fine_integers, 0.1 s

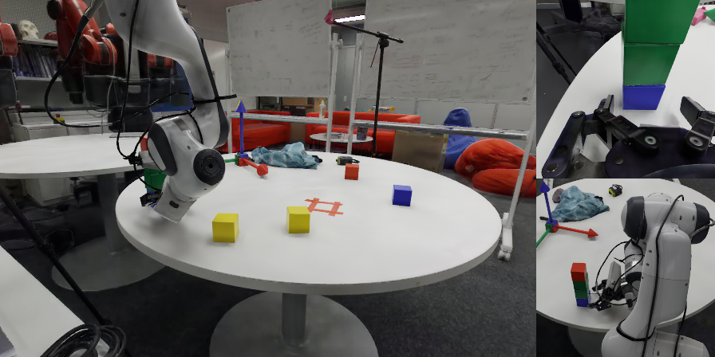R 498 145 23, 25 85 -46, 96 -27 1, 89. Camera 25 -567 324, 77 57 -28, 59 -81 1
49810,14517,2322,-17994,-13692,-10995,8855

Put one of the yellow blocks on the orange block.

48526,10503,5446,-18091,-13679,-10638,8851
